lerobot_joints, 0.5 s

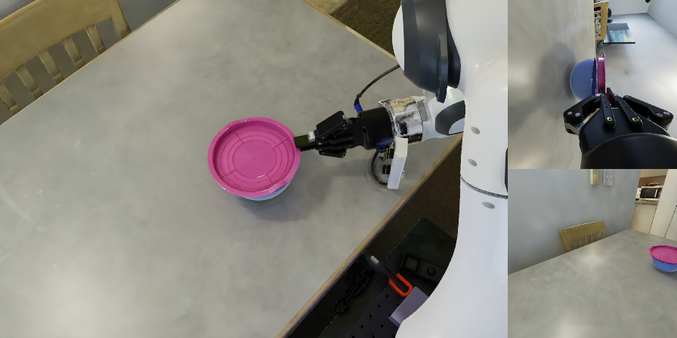R joints -36 40 -20 -125 78 81 -79, 424 -178 107, 60 79 -12, 7 10 99, 10. Camera 120 270 950, 34 -36 -87, -73 -69 0
{"j1.pos": -35.6, "j2.pos": 40.2, "j3.pos": -19.9, "j4.pos": -125.1, "j5.pos": 78.2, "j6.pos": 81.4, "j7.pos": -79.4, "grip.pos": 11}

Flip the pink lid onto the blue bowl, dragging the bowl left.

{"j1.pos": -35.6, "j2.pos": 40.7, "j3.pos": -20.0, "j4.pos": -124.3, "j5.pos": 78.0, "j6.pos": 80.5, "j7.pos": -79.4, "grip.pos": 0}
